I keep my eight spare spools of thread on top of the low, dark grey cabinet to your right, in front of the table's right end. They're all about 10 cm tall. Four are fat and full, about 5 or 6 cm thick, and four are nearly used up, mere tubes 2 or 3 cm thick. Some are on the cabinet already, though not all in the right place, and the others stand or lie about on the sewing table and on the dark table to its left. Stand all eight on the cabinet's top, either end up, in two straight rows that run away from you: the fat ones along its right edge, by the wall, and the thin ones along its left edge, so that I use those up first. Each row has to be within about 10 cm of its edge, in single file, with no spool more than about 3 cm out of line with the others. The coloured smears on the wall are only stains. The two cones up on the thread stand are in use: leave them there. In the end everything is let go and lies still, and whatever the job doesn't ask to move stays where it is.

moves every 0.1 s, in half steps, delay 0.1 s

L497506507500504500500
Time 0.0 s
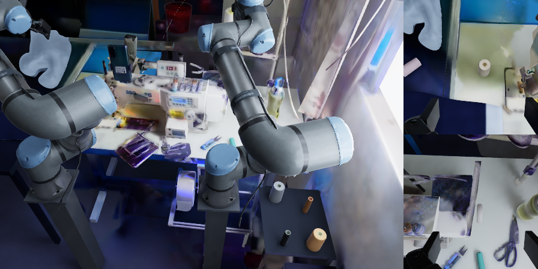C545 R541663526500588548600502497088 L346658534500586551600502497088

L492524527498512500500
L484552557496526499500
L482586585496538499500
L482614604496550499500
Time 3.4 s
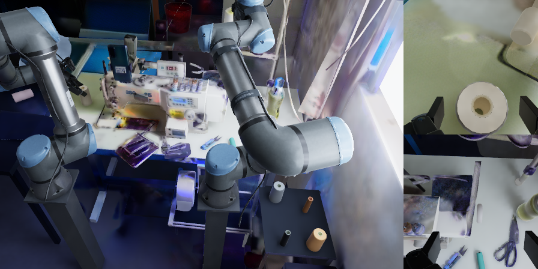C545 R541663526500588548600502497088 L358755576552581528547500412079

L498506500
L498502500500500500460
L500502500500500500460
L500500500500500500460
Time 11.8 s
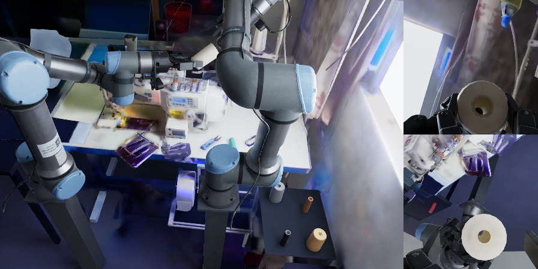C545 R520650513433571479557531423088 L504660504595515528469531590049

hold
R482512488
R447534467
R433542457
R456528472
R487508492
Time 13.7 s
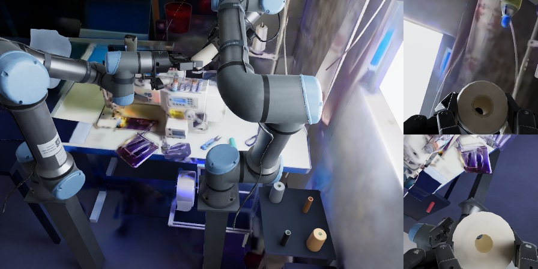C545 R511656507433571479557531424053 L504660504595515528468531590049

L498498500500500500530
L498498500500500500522
L498500500498500500510
hold
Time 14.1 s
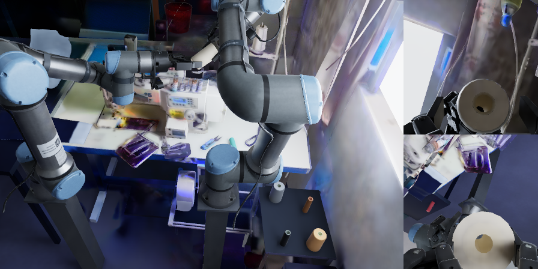C545 R511656507433571479557531424053 L504660503595516528468531590079

L490492499
L480486499
L473480498
L473480498
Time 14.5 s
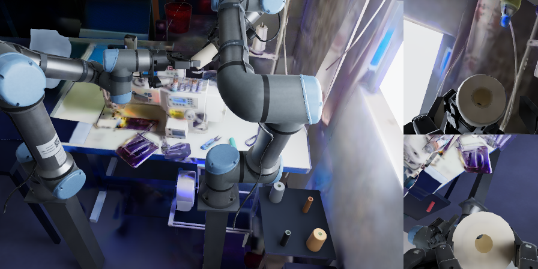C545 R511656507433571479557531424053 L501658503595516528468531590079

L473480498
L473480498
L473480496
L475482497
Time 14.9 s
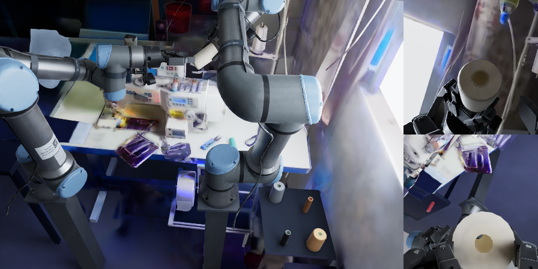C545 R511656507433571479557531424053 L496654503595516528468531590079

L477484497500500500491
L479486497500500500491
L486490498500500500492
L494496499
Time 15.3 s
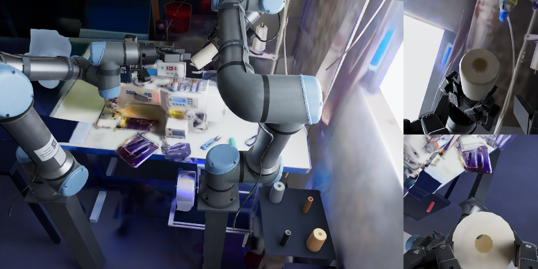C545 R511656507433571479557531424053 L493651503595516528468531590070

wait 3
R505506503502500500490
R520522513508500499490
R546546528516500498490
R574572540522500497490
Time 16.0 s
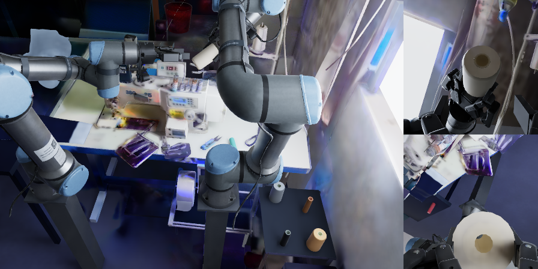C545 R514659509433572483557534425053 L493651503595516528468531590070

R601592544529500494490
R623610541535500491490
R648626531538500486490
R666640517538498482490
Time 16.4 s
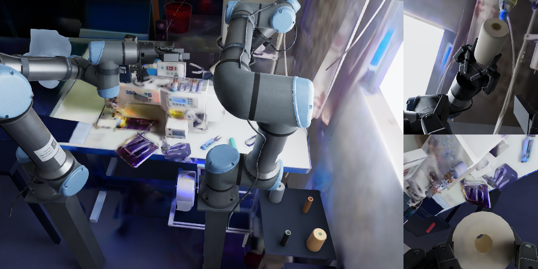C545 R535677517437578499559546433053 L493651503595516528468531590070

R681650496539498476490
R688656471538496472490
R690656444536496467490
R684654415531496465490
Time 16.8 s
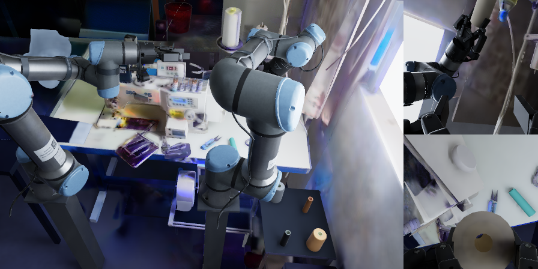C545 R569705513451585518568551447053 L493651503595516528468531590070

R670648391527496462490
R653642369523494460490
R629630356517494461490
R606618349511494462490
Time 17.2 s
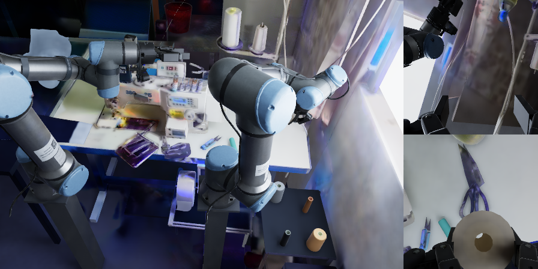C545 R598731492472591530581540457053 L493651503595516528468531590070

R579604349505494465490
R559588358501494467490
R538572371500496474490
R525556393499498480490
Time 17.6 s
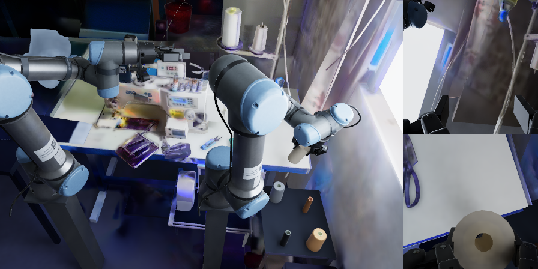C545 R611747466490594532589523460053 L493651503595516528468531590070

R513542419498498484490
R505526451497498490490
R499512478
R499504494
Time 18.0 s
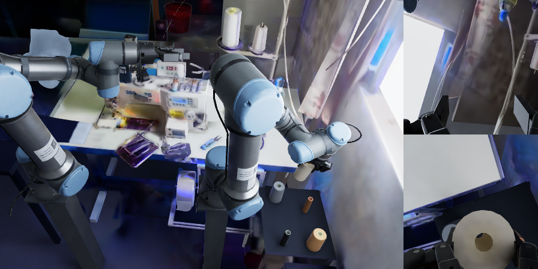C545 R613753455497595531591516461053 L493651503595516528468531590070

hold
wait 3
R504508501500498500490
R519528505501492496490
R536558511505482491490
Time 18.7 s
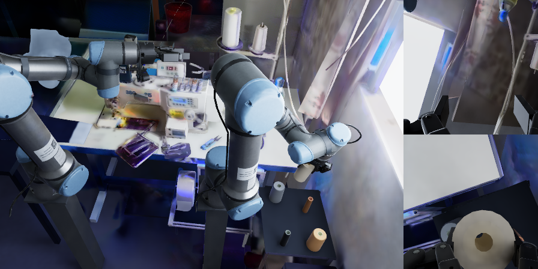C545 R614755455497595531591515462053 L493651503595516528468531590070

R551586515506474487490
R554608512506470487490
R550618509506468485490
R539622505508468485490
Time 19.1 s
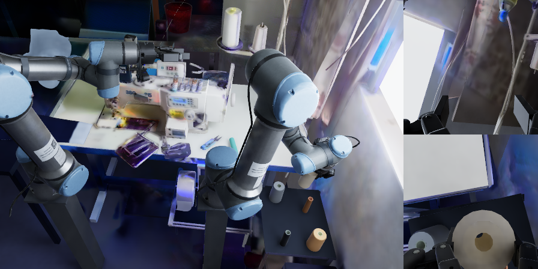C545 R623773457499594534598508479053 L493651503595516528468531590070

R526614500506470485490
R516594498504476487490
R508562497503484492490
R504528499501494496490
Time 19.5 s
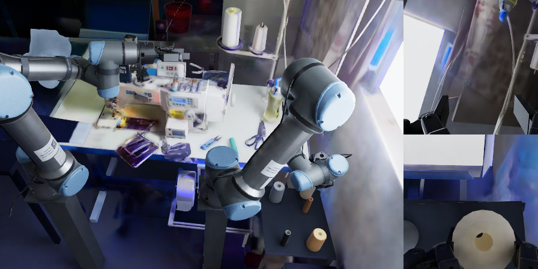C545 R626791457501593537600501496053 L493651503595516528468531590070

R502506502
hold
hold
hold
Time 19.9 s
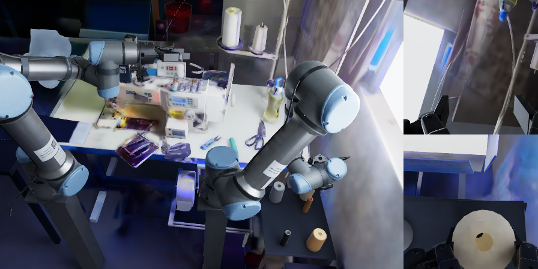C545 R626791457501593537600500496053 L493651503595516528468531590070

hold
R500500500506500501490
R500500500512500500490
R502500500510500501490
R502502500
hold
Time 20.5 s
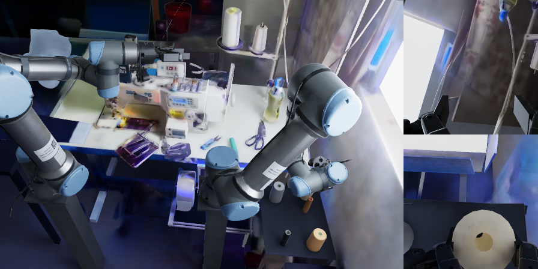C545 R626791457501591542600501496053 L493651503595516528468531590070

hold
hold
hold
R502500500500500500518
R500500500500500500518
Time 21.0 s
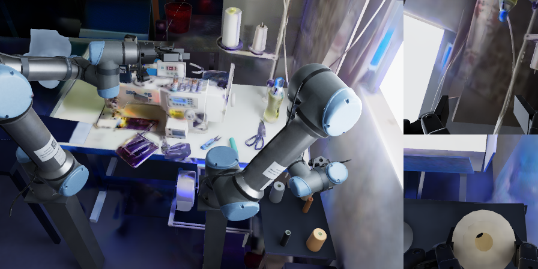C545 R626792457501591542600501496053 L493651503595516528468531590070

R500498500500500500518
R500498500500500500512
hold
hold
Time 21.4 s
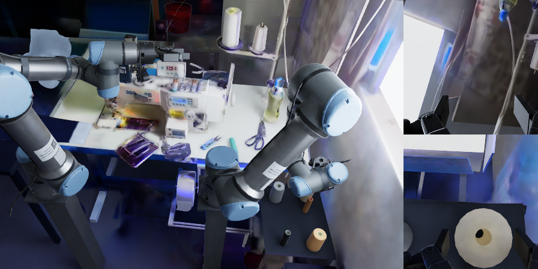C545 R627791457501591542600501496071 L493651503595516528468531590070

R500486500
R500476500
R498466500
R498468500
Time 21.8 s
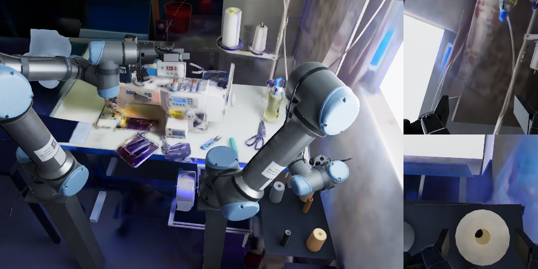C545 R627788457501591542600501496071 L493651503595516528468531590070

R498466500
R500468500
R500478500
R500482500500500500510
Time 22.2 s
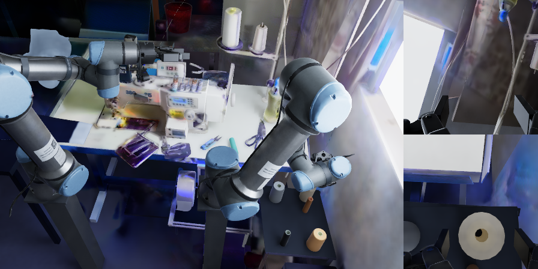C545 R626782457501591542600501496071 L493651503595516528468531590070

R500482500500500500510
R500484500500500500510
R500492500
hold
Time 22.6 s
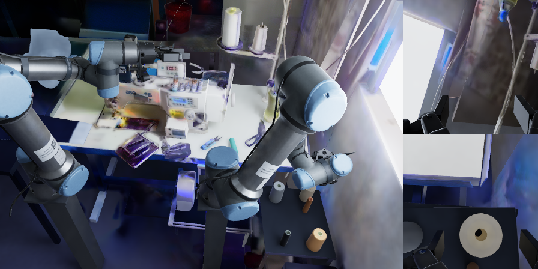C545 R626780457501591542600501496081 L493651503595516528468531590070

hold
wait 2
R458502506500486498500
R362508512496460499500
R279510505492436499500
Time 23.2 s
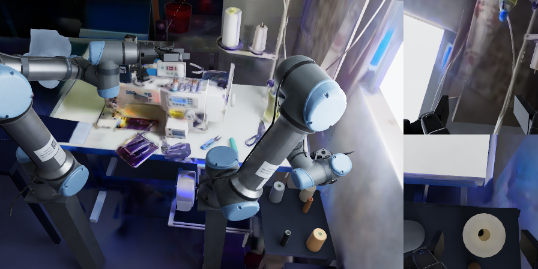C545 R612781458495592540599500511081 L493651503595516528468531590070

R293508493490440499500
R391502489496466499500
R469502496498490498500
hold
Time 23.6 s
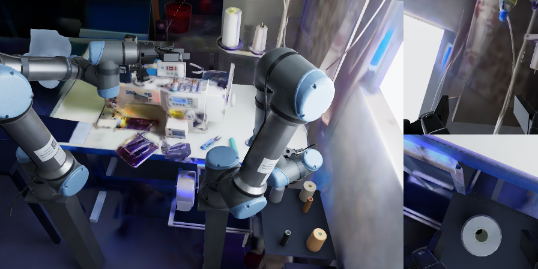C545 R592781457488593535595500531081 L493651503595516528468531590070

hold
hold
hold
R498508500
R498516502
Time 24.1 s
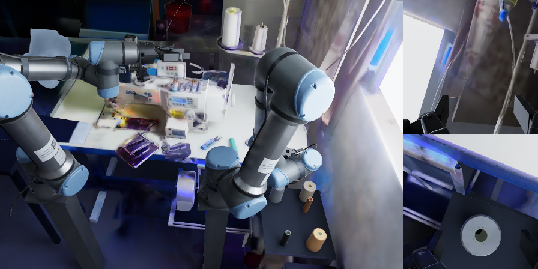C545 R592782457489593535595500531081 L493651503595516528468531590070

R499522504
R499522504
R498522502
R498522500
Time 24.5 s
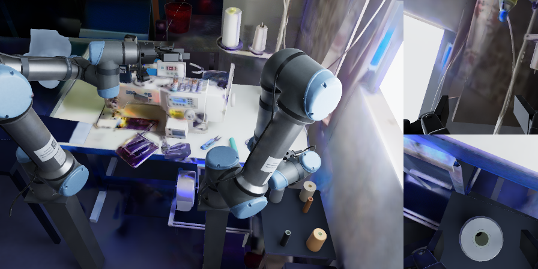C545 R592786458489593535595500531081 L493651503595516528468531590070

R498522500
R500522500
R500520500
R500520500
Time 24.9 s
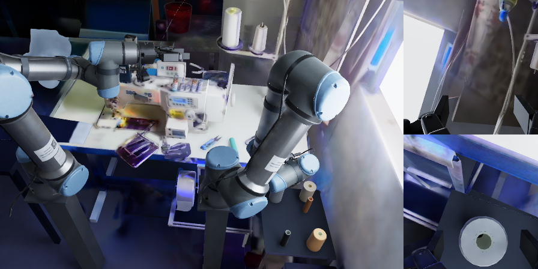C545 R592790457488593535595500531081 L493651503595516528468531590070

R502514500
R502512500
R502508502
R502506502
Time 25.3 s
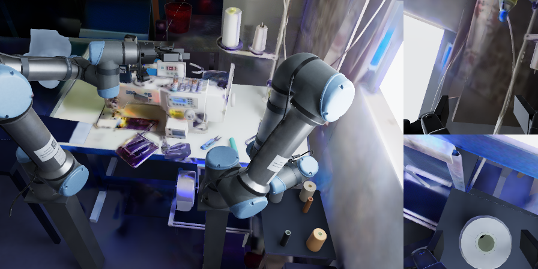C545 R592792457488593535595500531081 L493651503595516528468531590070

R502504502
R502502500500500500460
R502500500500500500460
R502498500500500500460
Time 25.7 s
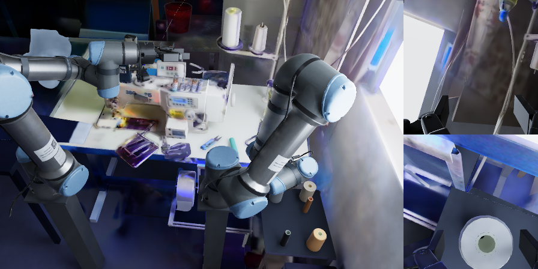C545 R592792457488593535595501531064 L493651503595516528468531590070

R502498502502500500460
R502500502502500500460
R502500502500500500460
R502486500500500500460
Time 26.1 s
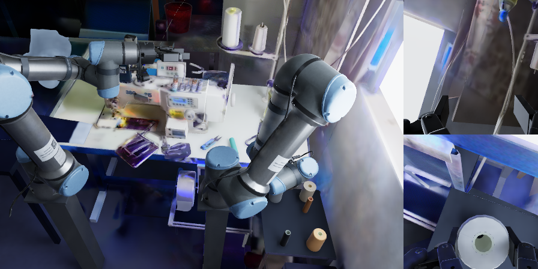C545 R592792458488593536595500531050 L493651503595516528468531590070

R500474500
R500466500
R498470500
R498482500
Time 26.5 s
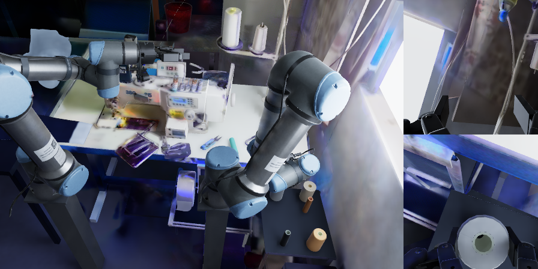C545 R592787458488593536595500531050 L493651503595516528468531590070

R498492500
hold
hold
R507500489500506500490
R529502460498524502490
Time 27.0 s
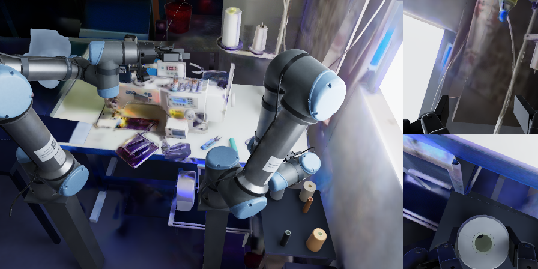C545 R592786457489593536595500530050 L493651503595516528468531590070

R551506422498544502490
R566508396499556504490
R555508393498554502490
R539504420498540502490
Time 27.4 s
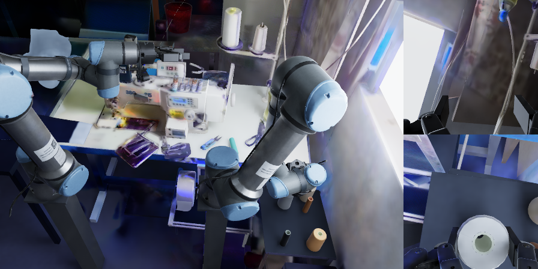C545 R602787441498593537600502500050 L493651503595516528468531590070

R514502460500520502490
R507500489
hold
hold
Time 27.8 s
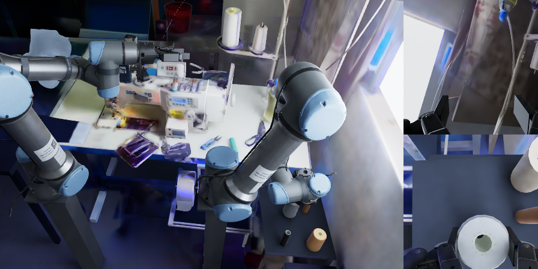C545 R604788436500593537600503492050 L493651503595516528468531590070

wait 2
R547508473500518498490
R626522409499552496490
R656528375499566494490
R600518409499542496490
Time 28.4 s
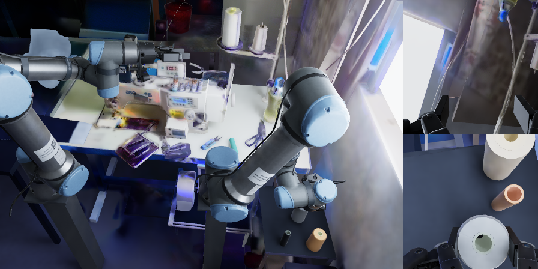C545 R624791421513593535594501465050 L493651503595516528468531590070

R526506472500512498490
hold
hold
hold
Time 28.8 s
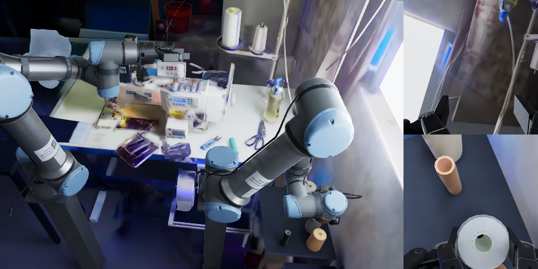C545 R625791420514593535593500462050 L493651503595516528468531590070

hold
R498500500500500500522
R498500500500500500522
R500500500500500500522
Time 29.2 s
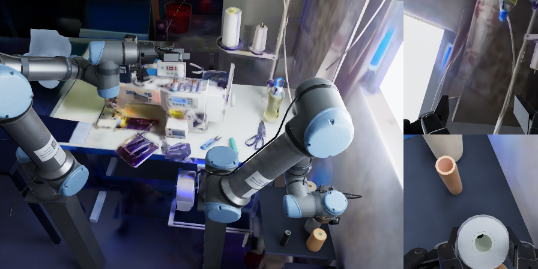C545 R625791420514593535593500462063 L493651503595516528468531590070

R500498500500500500514
hold
hold
R500488500
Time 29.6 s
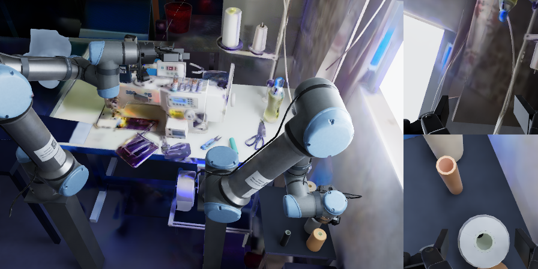C545 R625791420514593535593500462072 L493651503595516528468531590070

R500476500
R500466500
R500466500
R500466500
